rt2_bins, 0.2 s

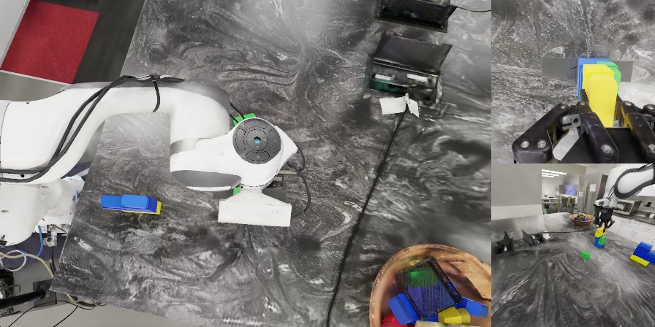R 536 -95 141, -1 -2 -100, -96 27 0, 31. Camera 496 -231 961, 4 22 -97, 98 -20 0

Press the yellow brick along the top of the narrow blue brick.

0 129 128 128 128 128 128 217
